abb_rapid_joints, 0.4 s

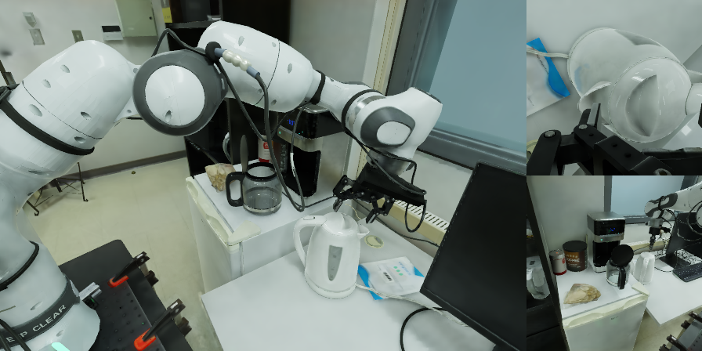R joints -14 54 -15 -61 19 97 -64, 661 -242 131, -18 24 -96, -56 77 30, 88. Camera 110 -490 576, 59 64 -50, 74 -68 0
MoveAbsJ [-14.1,53.8,-15.1,-60.7,19.3,97.4,-63.7], vmax, fine, tool0;
g_MoveTo 87.6;

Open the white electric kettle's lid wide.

MoveAbsJ [-14.0,53.6,-15.0,-60.7,19.2,97.2,-63.6], vmax, fine, tool0;
